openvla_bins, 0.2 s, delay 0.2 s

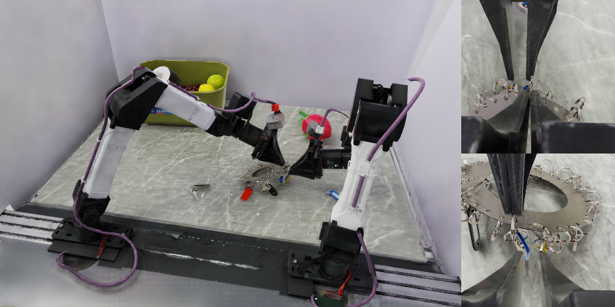R 189 46 960, -92 1 39, 31 -59 75, 13. L 150 21 943, 90 45 1, -29 59 -75, 2. Camera 705, 0 -78 -62

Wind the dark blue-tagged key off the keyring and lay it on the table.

128 128 128 128 128 128 37 128 128 128 128 128 128 0
